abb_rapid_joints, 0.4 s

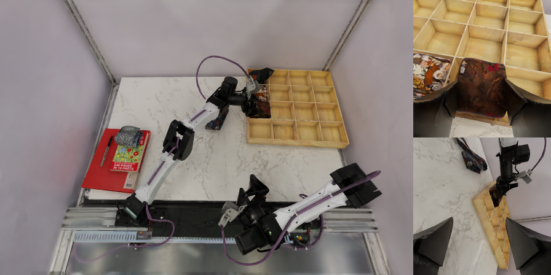R joints 114 73 35 -50 82 25, 90 -104 155, 90 42 -14, 31 -36 88, 83. L joints -36 161 144 -2 47 11, 491 -201 98, 10 -97 -22, -99 -11 5, 65. Camera -165 13 955, 49 3 -87, 1 -100 -3
T_ROB_R: MoveAbsJ [114.1,73.1,34.7,-49.7,82.1,24.5], vmax, fine, tool0;
T_ROB_R: g_MoveTo 83.5;
T_ROB_L: MoveAbsJ [-36.1,161.2,143.9,-1.5,46.5,11.3], vmax, fine, tool0;
T_ROB_L: g_MoveTo 65.0;

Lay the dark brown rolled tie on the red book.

T_ROB_R: g_MoveTo 84.1;
T_ROB_L: MoveAbsJ [-36.2,151.8,140.5,-4.1,43.6,10.5], vmax, fine, tool0;
T_ROB_L: g_MoveTo 24.5;
